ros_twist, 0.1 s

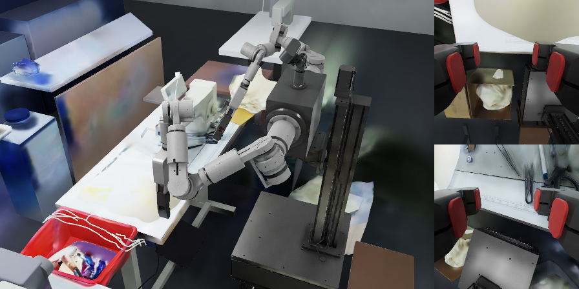R 404 -126 219, 34 41 -85, 27 -90 -33, 106. L 387 431 210, 2 0 -100, -1 -100 0, 106. Camera -253 1516 1363, 31 -77 -56, -93 -37 0

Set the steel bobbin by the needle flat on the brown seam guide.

right_twist: {linear: {x: 0.070, y: 0.142, z: -0.018}, angular: {x: 0.19, y: -0.22, z: 0.23}}
right_gripper: {position: 0.106}
left_twist: {linear: {x: 0.000, y: 0.000, z: 0.000}, angular: {x: 0.00, y: 0.00, z: 0.00}}
left_gripper: {position: 0.106}
